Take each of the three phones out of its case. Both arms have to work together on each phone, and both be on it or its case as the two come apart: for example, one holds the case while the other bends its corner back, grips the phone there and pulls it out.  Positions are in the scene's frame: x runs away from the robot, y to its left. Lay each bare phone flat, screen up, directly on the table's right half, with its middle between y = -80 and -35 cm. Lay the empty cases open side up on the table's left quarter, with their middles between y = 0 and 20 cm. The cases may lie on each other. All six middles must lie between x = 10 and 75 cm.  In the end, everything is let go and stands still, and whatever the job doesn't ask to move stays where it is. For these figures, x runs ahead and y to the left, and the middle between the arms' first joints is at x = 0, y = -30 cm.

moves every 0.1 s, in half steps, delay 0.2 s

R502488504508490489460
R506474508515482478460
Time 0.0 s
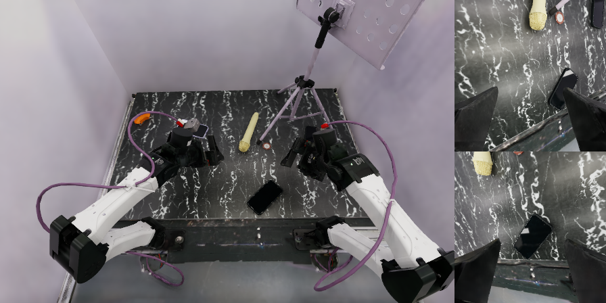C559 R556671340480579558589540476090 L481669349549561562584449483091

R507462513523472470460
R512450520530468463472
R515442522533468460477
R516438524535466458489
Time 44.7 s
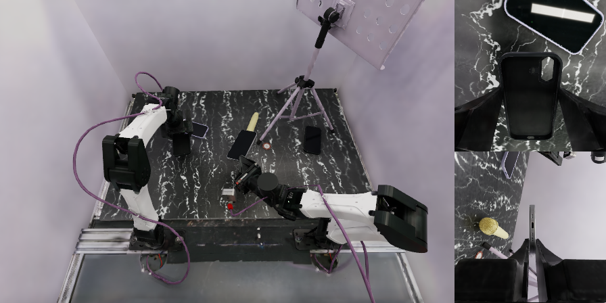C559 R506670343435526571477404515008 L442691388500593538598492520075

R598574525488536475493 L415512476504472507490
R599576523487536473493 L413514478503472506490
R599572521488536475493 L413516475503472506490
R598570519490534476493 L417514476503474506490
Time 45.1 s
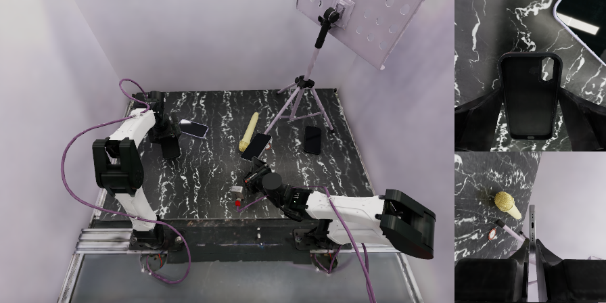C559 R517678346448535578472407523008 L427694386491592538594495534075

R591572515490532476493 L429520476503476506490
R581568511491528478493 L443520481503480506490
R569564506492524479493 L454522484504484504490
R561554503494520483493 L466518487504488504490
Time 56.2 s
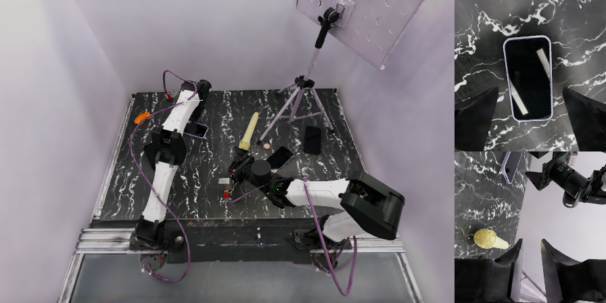C559 R499675354431526568478404515025 L447698413448582526540496592090

hold
L500504500
L500508497
L500508497
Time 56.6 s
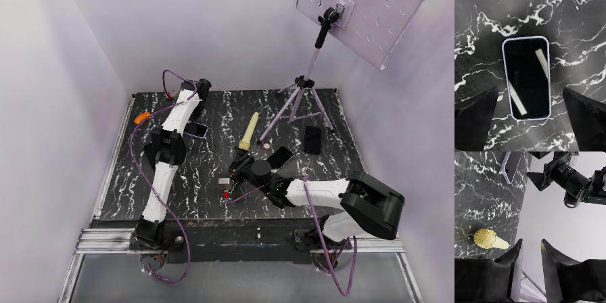C559 R499675354431526568478404515025 L447697413449581527540495591090

L500510497
L500508497
L500508497
L496516496499500499500
L490524493498500496500
L487532496
L489516512508500494500
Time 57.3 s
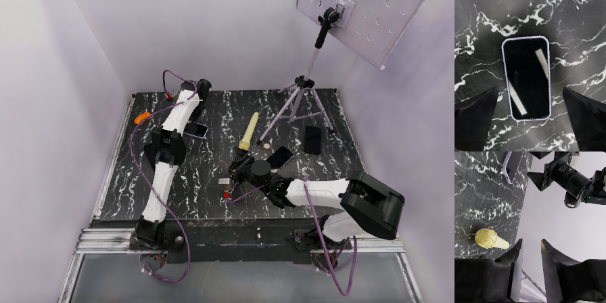C559 R499675354432527568477404515025 L447699412448582525540497592090

L489506526514502491500
L486506523513502493500
L486506520508502494500
L489500517506502494500
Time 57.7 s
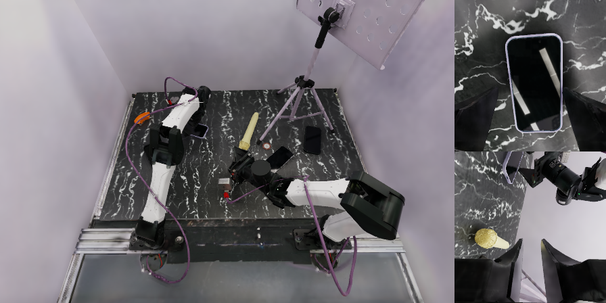C559 R499675354432527568477404515025 L446706411448582524540498592090

L488506516
L489512509
L489518506
L489522503
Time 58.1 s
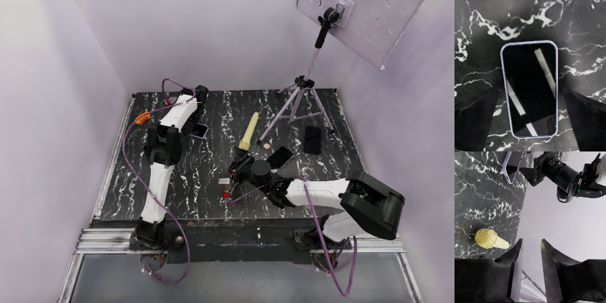C559 R499675354432527568477404515025 L445706413449582527539494592090

L492520503
L492514503
L494508503
L496506502
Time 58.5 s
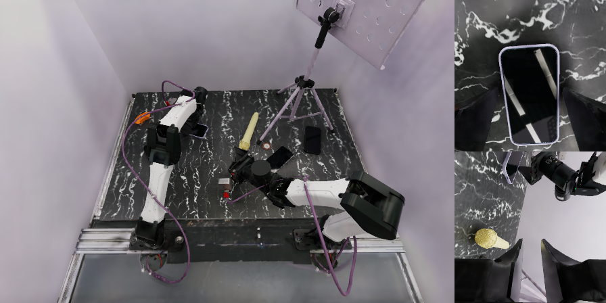C559 R499675354432527568477404515025 L444708413449582527539494592090

L496506499
L494506497
L494506497
L496504499
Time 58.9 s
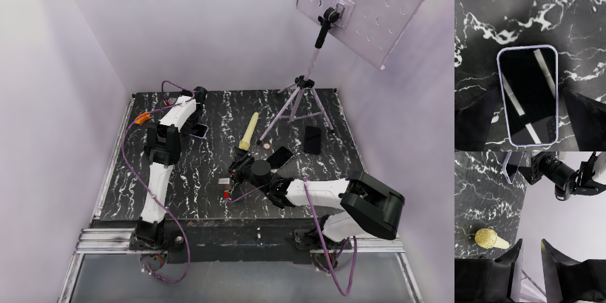C559 R499675354432527568477404515025 L444709414450582528540493592090

L497502500
L497502500
hold
hold
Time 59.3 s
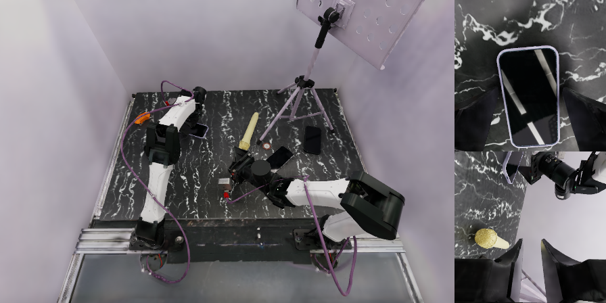C559 R499675354432527568477404515025 L443709414451583528541494591090

hold
hold
L499502499501500501460
L499502499501500501460
L501502499501500501460
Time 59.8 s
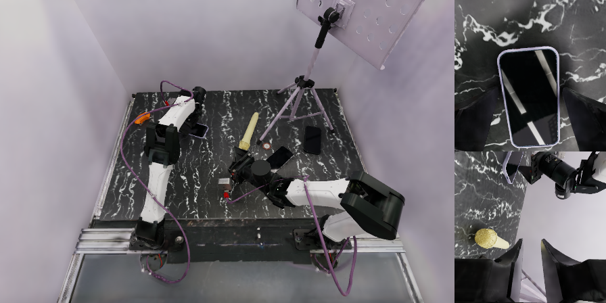C559 R499675354432527568477404515025 L443709414451583527541494591084

L501502499500500500460
L503502500500500500460
L501502501499500501460
L501500487
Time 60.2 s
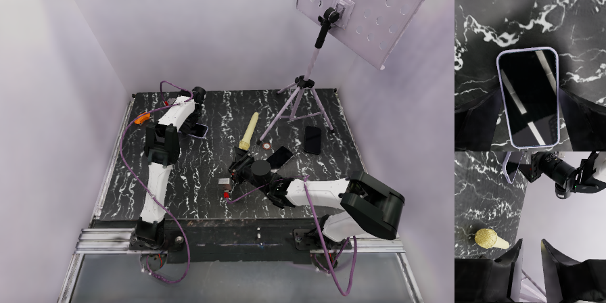C559 R499675354431527568477404515025 L443709414451583528541494591076

L501498476
L498498468
L499498463
L502498469
L504496476500502500490
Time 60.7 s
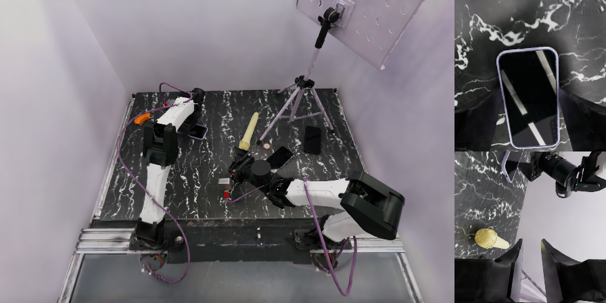C559 R499675354431527568477404515025 L442709411451582528541493591076

L504496482
L503496486
L505496491497502500515
L507496496499502499515
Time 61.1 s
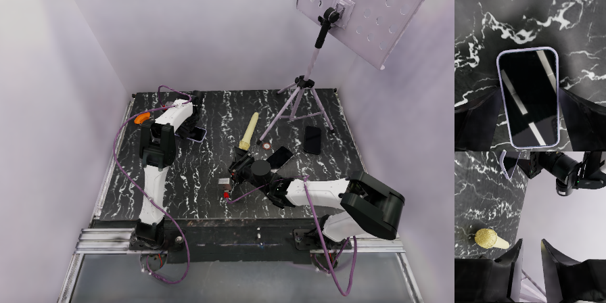C559 R499675354431527568477404515025 L441709408451582528541493591076

L507496496499502499514
L508496494
L506496494
L506496494
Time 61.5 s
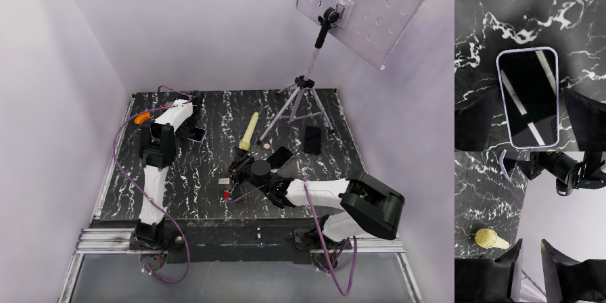C559 R499675354431527568477404515025 L441709408451582528541493591089

L506496494
L500498497496496502500
L493498499493490502500
L490498504494486503500
L492504511497486503500
L490520504496490504500
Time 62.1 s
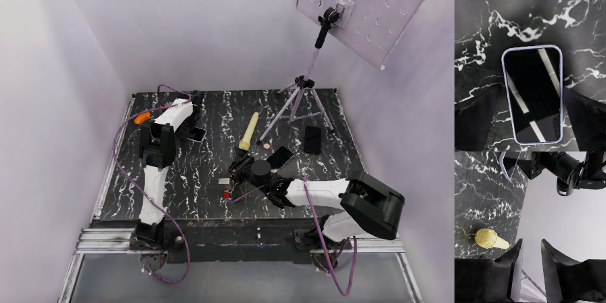C559 R499675354431527568477404515025 L441707407451583526540495592089

L487528499493492504500
L489524503496494504500
L490520507499494504500
L495516509
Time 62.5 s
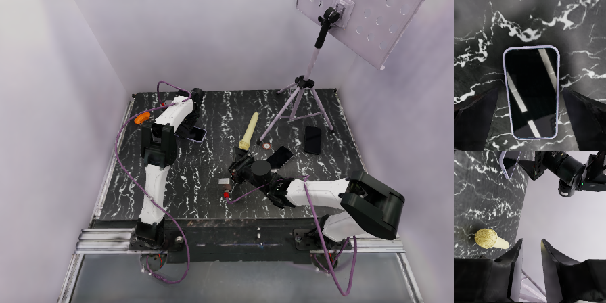C559 R499675354431527568477404515025 L441706407450583523537497593089

L494508506
L493498507
L494494506
L493496504
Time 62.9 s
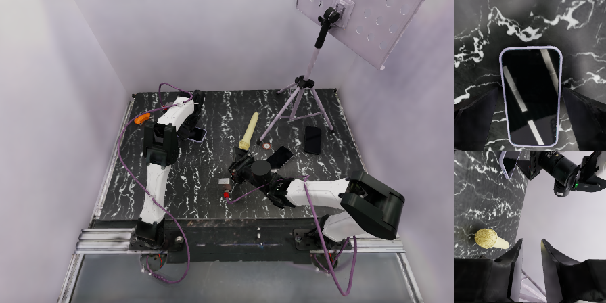C559 R499675354431527568477404515025 L442709407449584521535498594089

L494498503
L496498502
hold
hold
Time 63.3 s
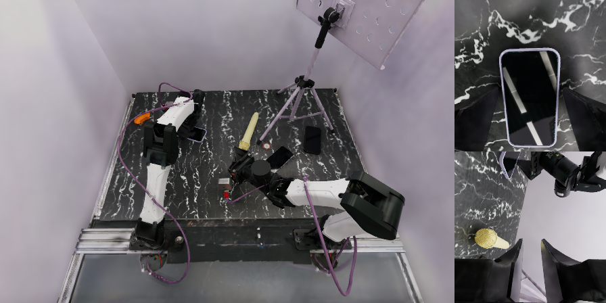C559 R499675354431527568477404515025 L441709408448583522535497594089

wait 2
L494504500499498499500
L489508503500496500500
L489508503
L492508500
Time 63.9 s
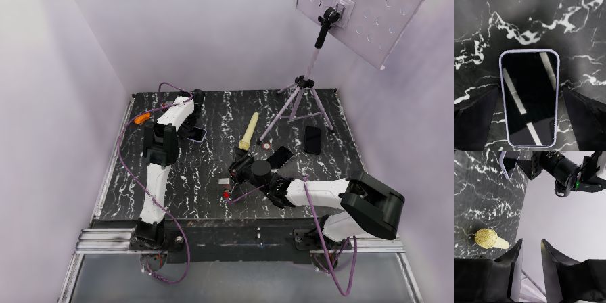C559 R499675354431527568477404515025 L441708408448582522535497594089

L494504500500496500460
L499502499500498500460
L500502500500498500460
L500502500500498500460
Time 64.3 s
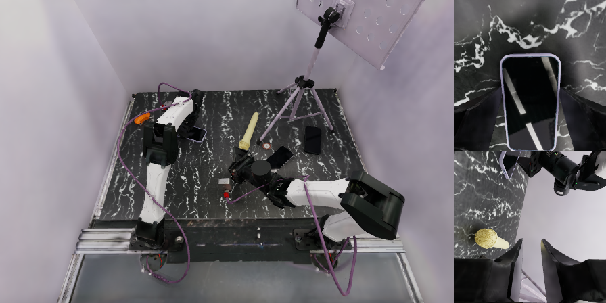C559 R499675354431527568477404515025 L440709408447582521534497594077

L500502500500498500460
L500502500500498500460
L501474499500502500490
L504448496501506499490
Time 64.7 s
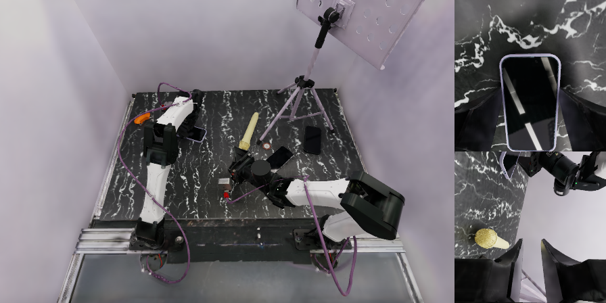C559 R499675354431527568477404515025 L440709409447582521533497594075

L514432488501518499490
L525422483503528497490
L538416475506542494490
L549406472510554493490
